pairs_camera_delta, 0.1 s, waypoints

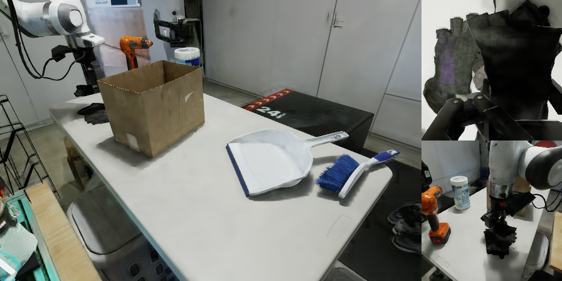R -474 -210 988, 5 84 54, -50 -45 74, 67. Camera 438, -3 -84 -54

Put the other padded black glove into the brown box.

position x=-4 y=-3 z=-5 rotation rx=-0.4 ry=-0.6 rz=+0.3 grip=-40
